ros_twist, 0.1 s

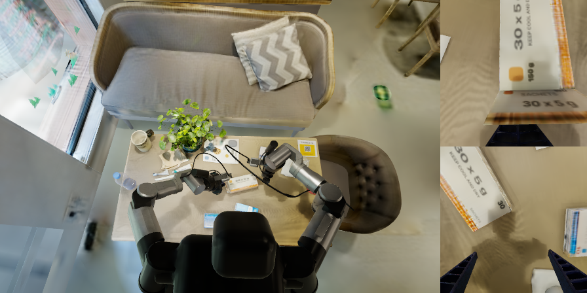R 438 -207 108, 2 13 -99, 97 -22 -1, 94. L 384 11 22, 16 -60 -79, -97 -26 0, 0. Camera 69 32 1355, 38 1 -92, 3 -100 0

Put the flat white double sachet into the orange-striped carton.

right_twist: {linear: {x: 0.000, y: 0.000, z: 0.000}, angular: {x: 0.00, y: 0.00, z: 0.00}}
right_gripper: {position: 0.094}
left_twist: {linear: {x: 0.002, y: -0.015, z: 0.003}, angular: {x: 0.00, y: 0.00, z: 0.00}}
left_gripper: {position: 0.000}
